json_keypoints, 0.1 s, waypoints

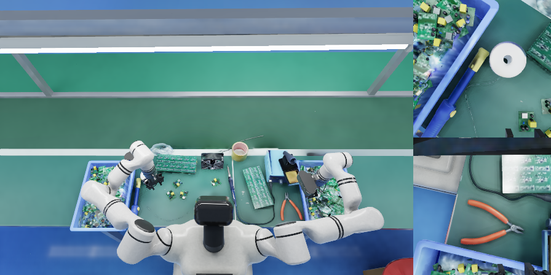R 270 -436 128, 0 5 -100, 97 26 1, 33. L 295 266 143, 0 0 -100, 57 -82 0, 33. Camera -149 9 1279, 53 2 -85, 1 -100 -1
{"right": {"points": [270.2, -441.9, 248.0, 244.6, -442.5, 127.8, 295.5, -429.0, 128.5]}, "left": {"points": [295.0, 265.7, 263.1, 310.2, 244.2, 143.1, 279.7, 287.8, 143.2]}}

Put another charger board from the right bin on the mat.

{"right": {"points": [267.5, -454.8, 247.0, 242.4, -458.0, 126.7, 293.8, -443.0, 127.5]}, "left": {"points": [295.9, 265.5, 263.7, 311.4, 243.6, 143.6, 280.3, 288.1, 143.7]}}
